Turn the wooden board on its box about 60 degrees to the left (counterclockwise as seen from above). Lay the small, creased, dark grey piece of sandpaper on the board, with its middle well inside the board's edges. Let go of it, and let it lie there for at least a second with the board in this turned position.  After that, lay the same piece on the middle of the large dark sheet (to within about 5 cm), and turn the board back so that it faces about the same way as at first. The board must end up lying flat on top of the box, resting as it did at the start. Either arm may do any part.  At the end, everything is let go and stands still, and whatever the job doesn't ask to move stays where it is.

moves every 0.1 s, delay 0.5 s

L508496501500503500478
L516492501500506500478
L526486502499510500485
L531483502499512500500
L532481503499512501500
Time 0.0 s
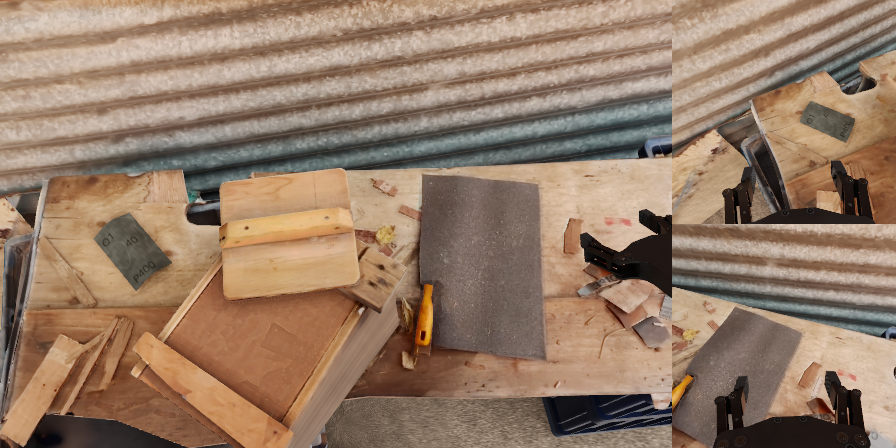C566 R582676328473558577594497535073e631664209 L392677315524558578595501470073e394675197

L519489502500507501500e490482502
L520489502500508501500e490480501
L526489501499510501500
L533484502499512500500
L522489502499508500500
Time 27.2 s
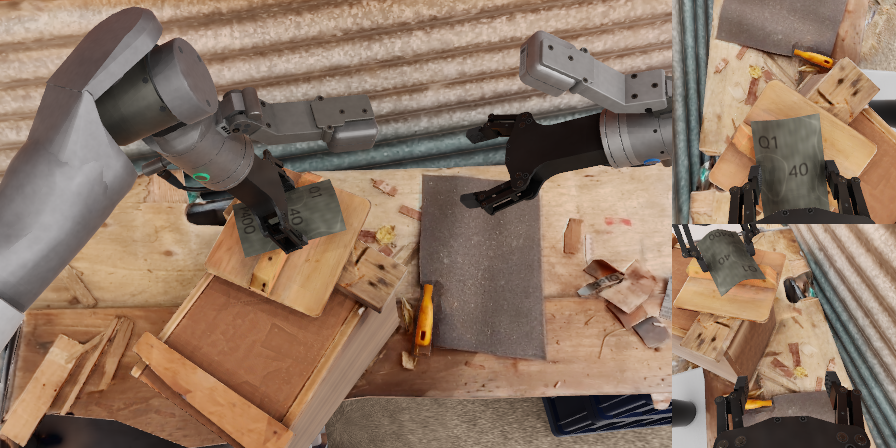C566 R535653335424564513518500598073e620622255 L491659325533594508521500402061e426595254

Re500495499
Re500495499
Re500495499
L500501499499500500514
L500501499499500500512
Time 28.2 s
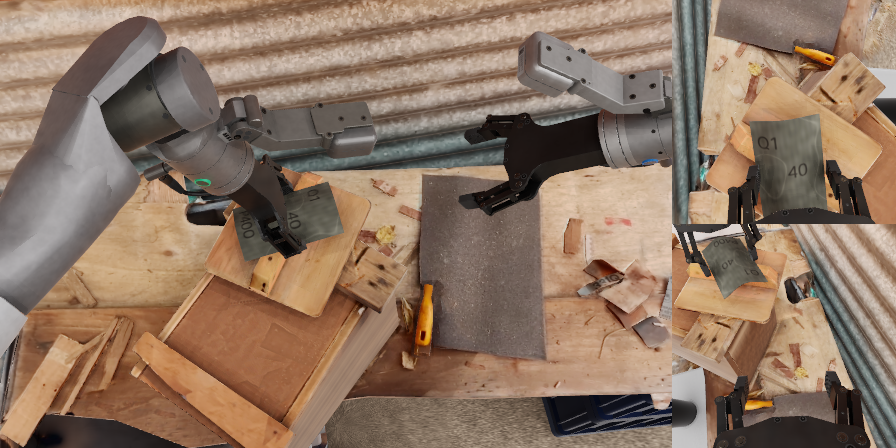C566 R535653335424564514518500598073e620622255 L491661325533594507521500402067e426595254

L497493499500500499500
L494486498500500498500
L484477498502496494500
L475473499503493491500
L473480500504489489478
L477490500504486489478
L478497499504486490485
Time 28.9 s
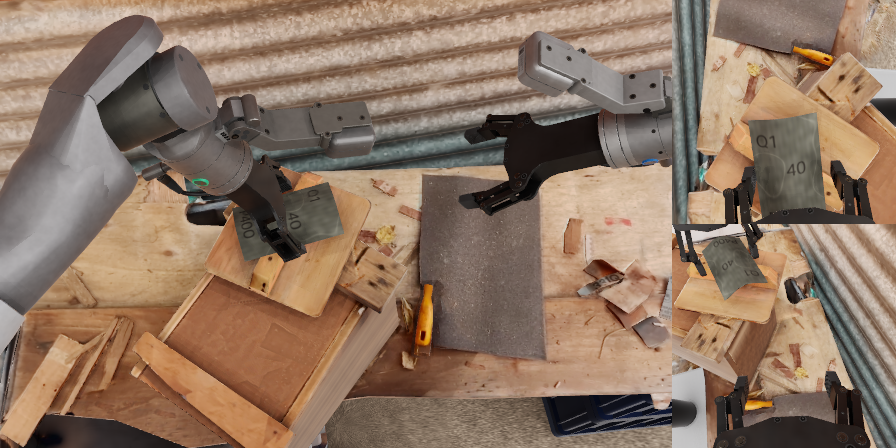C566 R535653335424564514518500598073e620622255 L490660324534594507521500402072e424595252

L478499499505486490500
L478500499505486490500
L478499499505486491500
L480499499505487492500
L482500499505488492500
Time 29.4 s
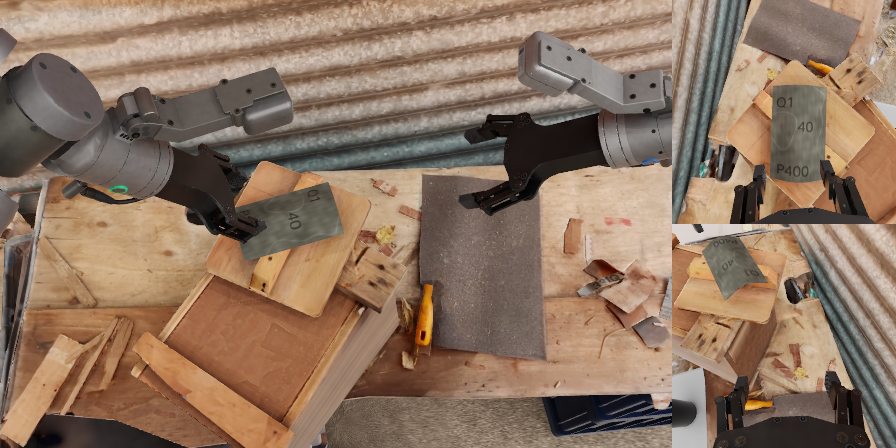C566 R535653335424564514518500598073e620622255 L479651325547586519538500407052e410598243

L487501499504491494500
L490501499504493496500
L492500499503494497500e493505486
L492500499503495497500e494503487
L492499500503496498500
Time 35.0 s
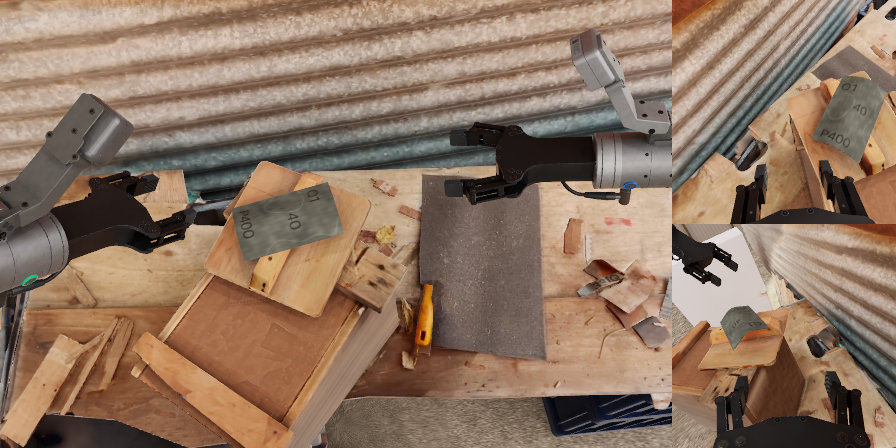C566 R524653337405528511519526595073e621631255 L460650326552564556574500433050e387615221

R455497490499475481500e439459545
R462511495495475478500e432445545
R463504498494475477500e427434545
R464500502494475475500e422424545
R465501505494476472500e417417544
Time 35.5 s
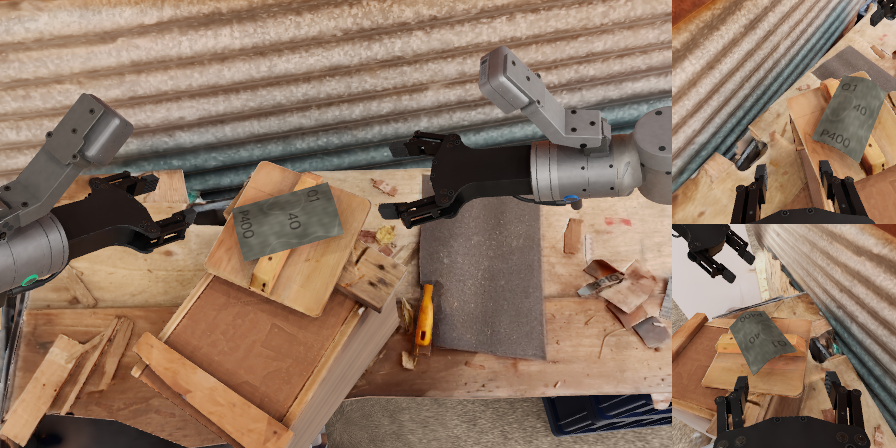C566 R512648330409539515520510597073e620630256 L460650326552564556574500433050e387615221

R464498504492475473500e414411543
R466500508490477472500e411408542
R467500508491477470500e409403541
R467500509492477469500e407401540
R467499509492477469500e407400540
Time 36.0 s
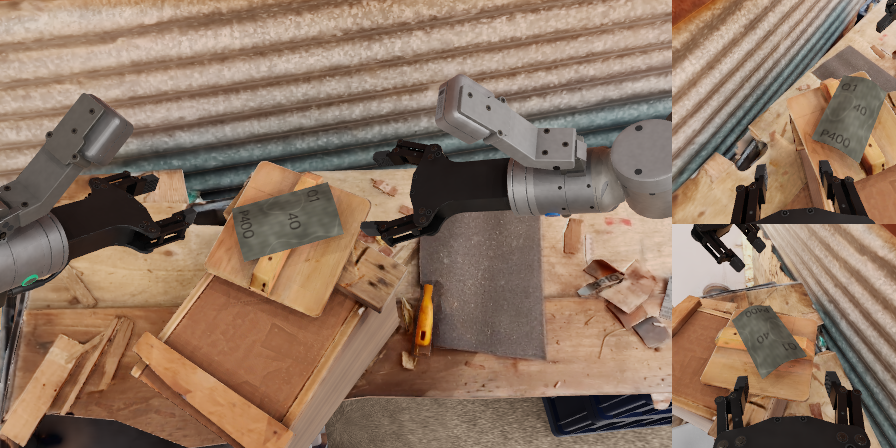C566 R508649326414548519520496598073e620629256 L460650326552564556574500433050e387615221

R467499509492477469500e407400540
R467499509492477469500e407400540
R467499509492477469500e407400540
R467499509492477469500e407400540
R467499509492477469500e407400540
R467499509492477469500e407400540
R467499509492477469500e407400540
R467499509492477469500e407400540
R467499509492477469500e407400540
R467499509492477469500e407400540
R467499509492477469500e407400540
R467499509492477469500e407400540
R467499509492477469500e407400540
R467499509492477469500e407400540
R502500501500500499500e501499499
R508501505501502498500e503496497
R518501510502504496500e506493493
R528501515503507494500e508489489
R537499518504509493500e511486485
R547497522505510492500e513485481
R556495523506512491500e514484478
R565493524506515491500e515485474
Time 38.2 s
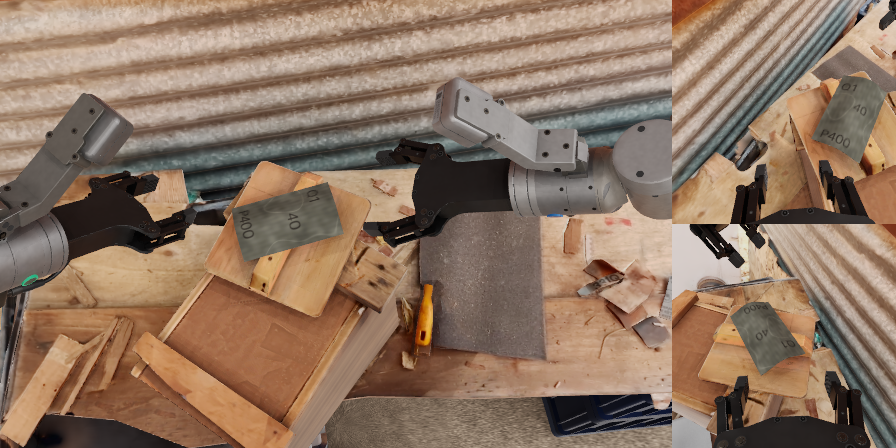C566 R512650328417552522522493597073e621626254 L460650326552564556574500433050e387615221

R572491522505517491500e516488470
R578489519505518493500e516491467
R582488515505518495500e516496465
R584490510504519496500e516502464
R582493505503519498500e514508465
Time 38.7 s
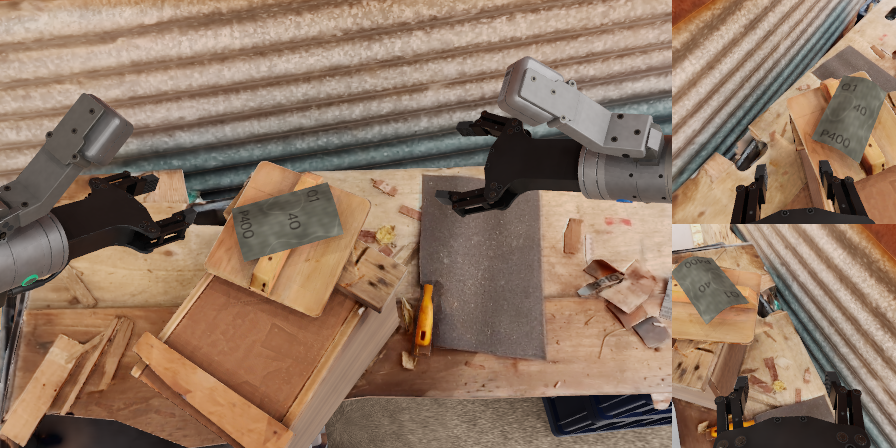C566 R537649338432560542539481590073e627620244 L460650326552564556574500433050e387615221

R577497500502518500500e513515467
R570502496501516503500e511521470
R559508494501515505500e508526474
R548514495500513506500e506530479
R534520495500510507500e503532485
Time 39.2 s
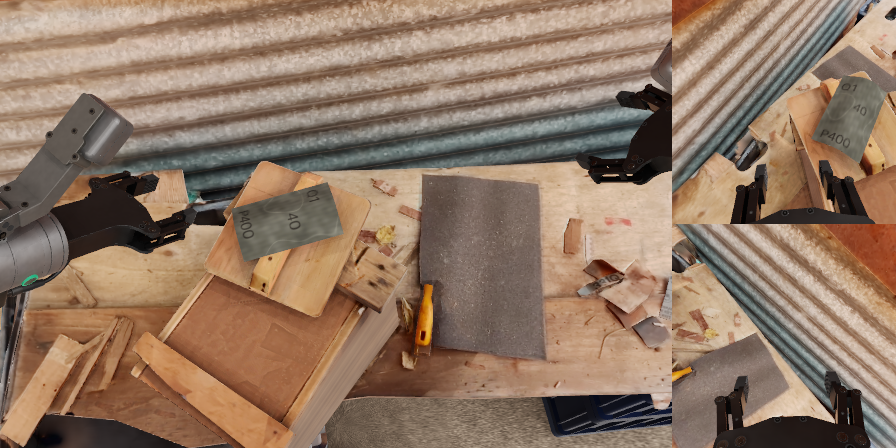C566 R578646344456563564563471572073e634620228 L460650326552564556574500433050e387615221

R521524497499508508500e500536492
R506524500499505509500e497540500
R490518506500502510500e495540508
R478517508500499509500e492535513
R472512510500498507500e491529516
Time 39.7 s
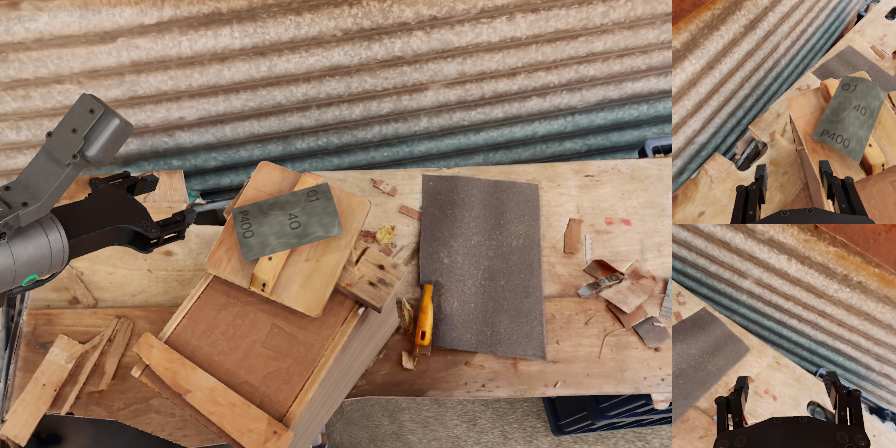C566 R607652341469560574581475553073e637633216 L460650326552564556574500433050e387615221

R465510511500496506500e490526519
R461506511501495505500e489522521
R460502510501494504500e489517521
R462501509501494503500e489513521
R465498508501495502500e490510519
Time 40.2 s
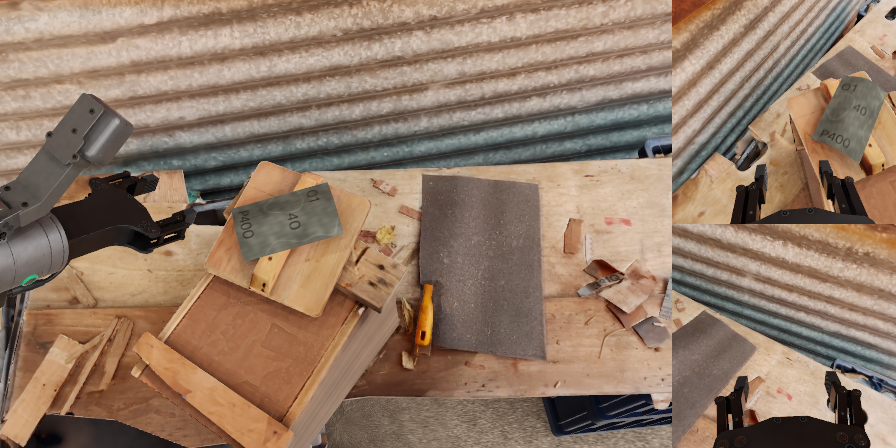C566 R604663342465558574586487550073e636648217 L460650326552564556574500433050e387615221

R471498506501496501500e492506516
R478496505501497501500e494504512
R488498503e496502508
R495498501e499500503
R499500500
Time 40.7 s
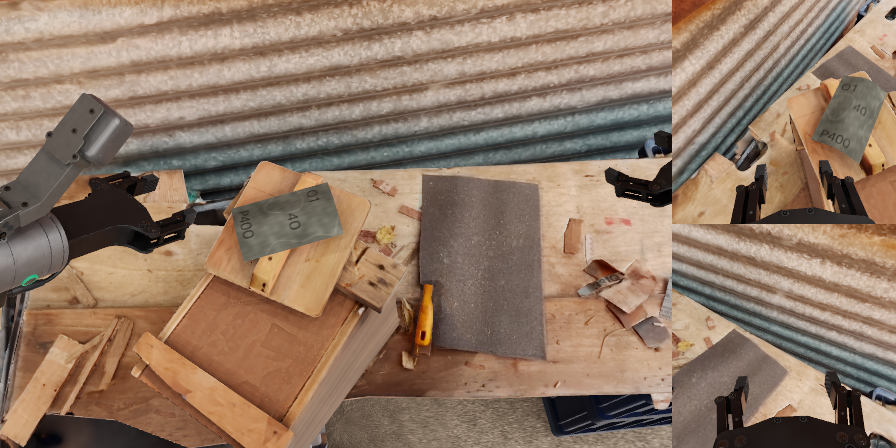C566 R586666347456555571582492557073e631657226 L460650326552564556574500433050e387615221

hold
hold
hold
R494498499499497500500
R488497497499494500500
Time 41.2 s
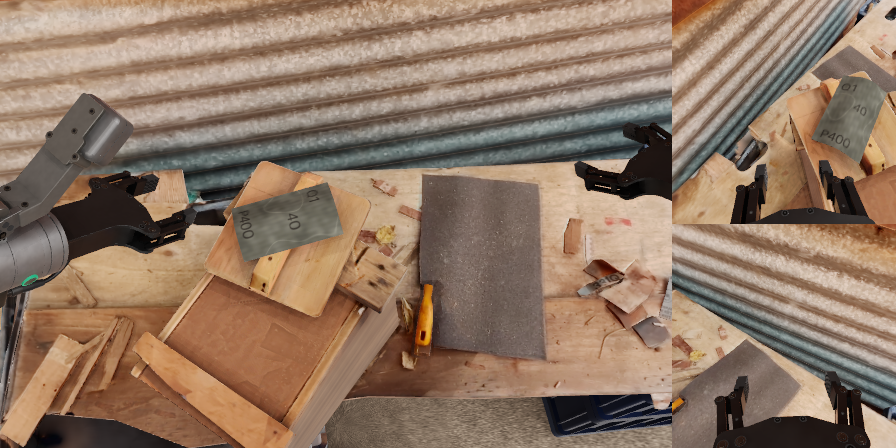C566 R579666349453554570580493560073e629659231 L460650326552564556574500433050e387615221

R478493496499490500500
R470491494498487499500
R475491496499490500500
R474490496499490500500
R469491495498487500500
R471490496499488500500
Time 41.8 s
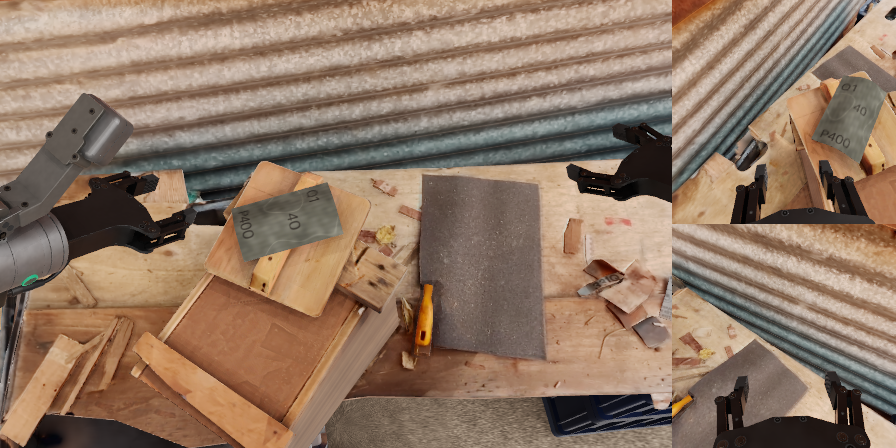C566 R574665348447555564575494566073e628657234 L460650326552564556574500433050e387615221

R472490496499488499500
R468490494498486499500
R471490495499488500500
R471490495499489499500e491486518
R468492493498488498500e489483520
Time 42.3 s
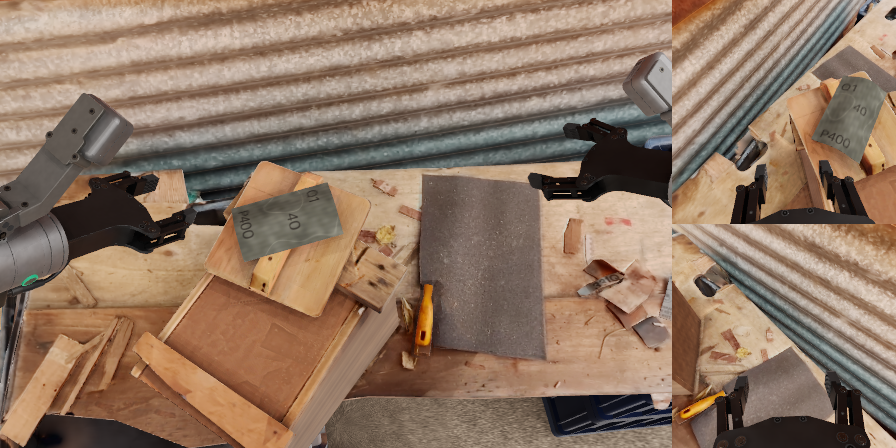C566 R559661345435557550559496581073e625654242 L460650326552564556574500433050e387615221

R469491493499488499500
R469492493499489499500
R467493491499488498500
R465492490499487498500e484481519
R466493491499488498500e485478517
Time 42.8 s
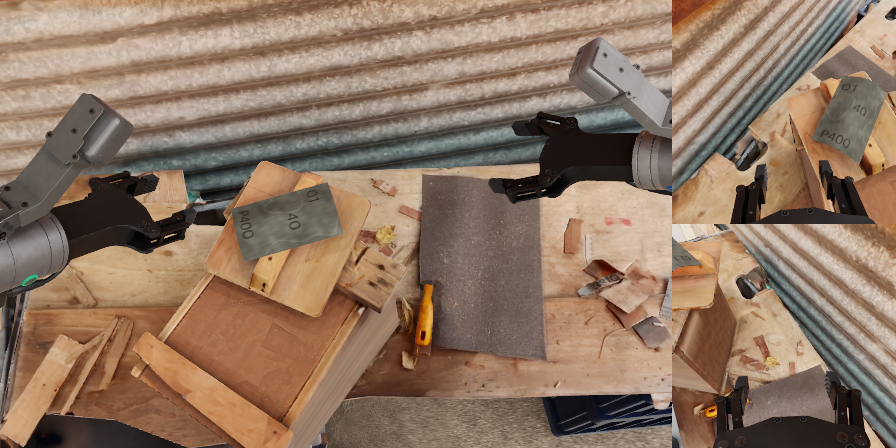C566 R545658342428560534542499591073e621650251 L460650326552564556574500433050e387615221

R467494491500489497500
R465494489500489497500
R465495488500489497500
R465496487500489497500e480480514
R465496487500490497500e481477513
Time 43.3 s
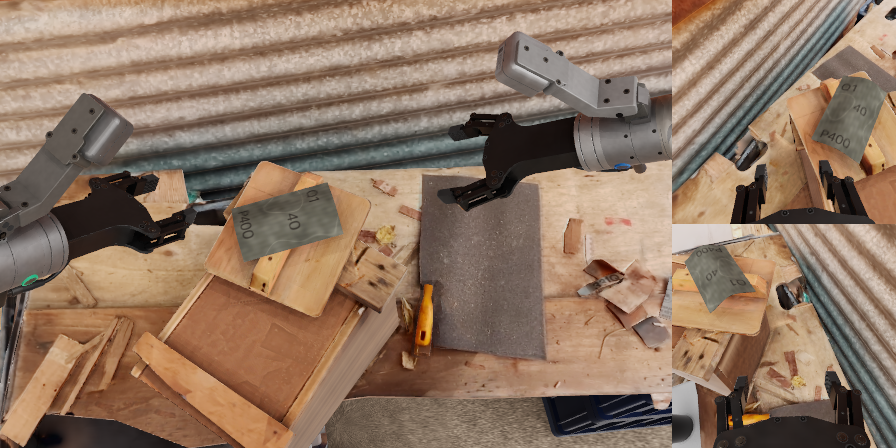C566 R529655338424563517522500598073e613643261 L460650326552564556574500433050e387615221

R481498494501495497500
R483498494501495498500
R481498493500494498500
R478498491500494498500e486482506
R483498494500496499500e490481504
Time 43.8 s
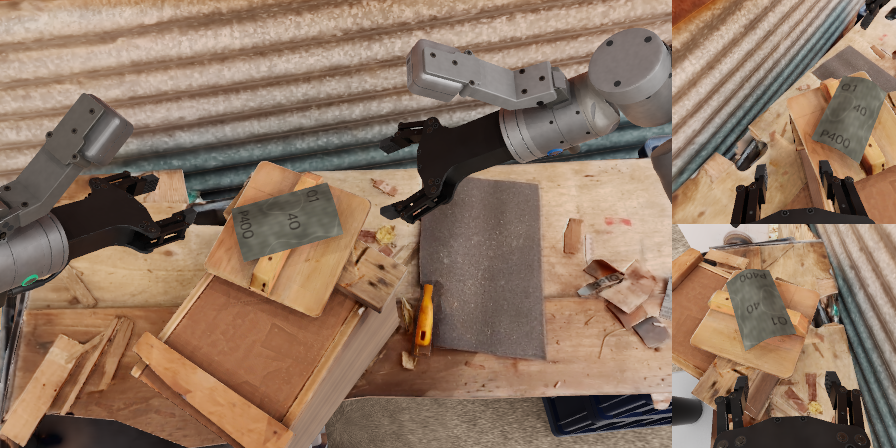C566 R511653332425566501502501600073e604636269 L460650326552564556574500433050e387615221

R489499497501497498500
R491499497501497498500
R492499497500497499500
R493499498
R493499498500498499500e496485500
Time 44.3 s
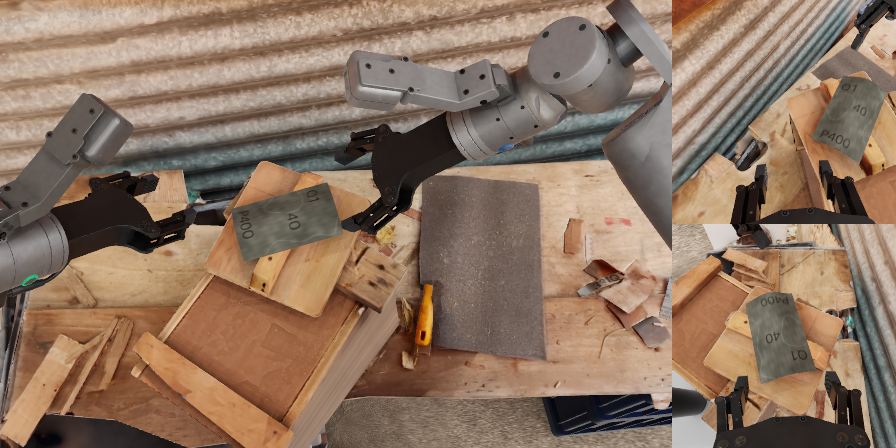C566 R500652328428569494492501600073e597629273 L460650326552564556574500433050e387615221

R493499497e496482500
R494499499502498498500
R496500499
R497500499
hold
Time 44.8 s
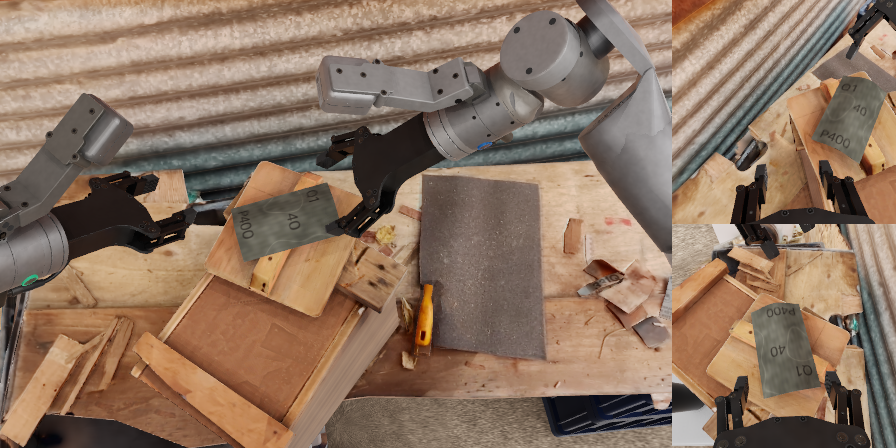C566 R497652326429570491488501599073e594626274 L460650326552564556574500433050e387615221

hold
hold
hold
R495503499500498500500
R489507498500495500500
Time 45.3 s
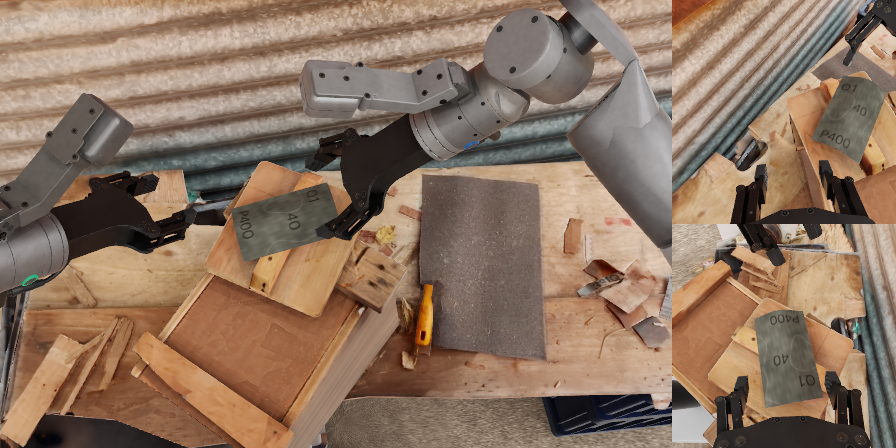C566 R494652326430571490486500599073e592622274 L460650326552564556574500433050e387615221

R484512497499493500500
R483515497499494500500
R485514498499495500500e485495503
R489510498500496500500e489492502
R495509501
R496507500
R497508499
R496508498
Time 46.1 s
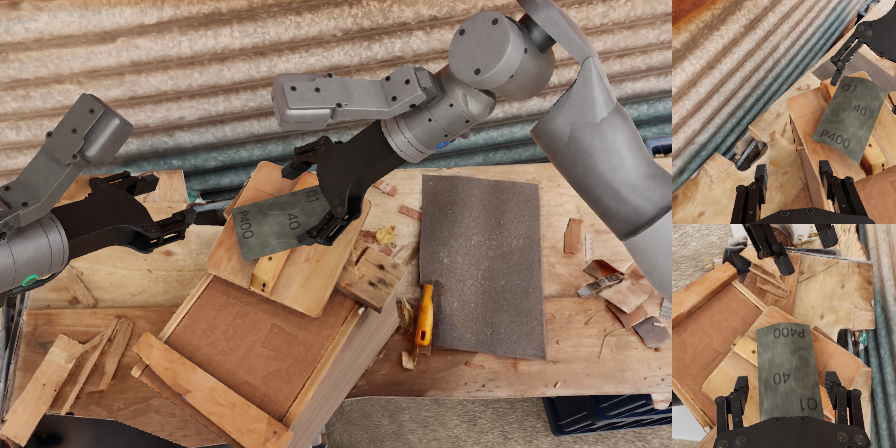C566 R488656325431570484477500597073e586622276 L460650326552564556574500433050e387615221

R497507498499499500500e497494500
R498507498e498493499
R501508501
R500504500
R500502499
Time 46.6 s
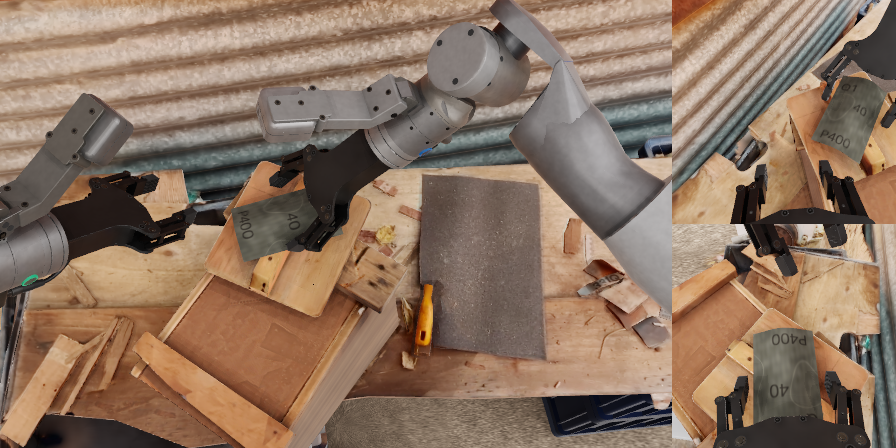C566 R485660325432571483475500597073e583621277 L460650326552564556574500433050e387615221

hold
R500501500500500501480
R500501500500500500480
R500500500500500500487
R499500500500500500490
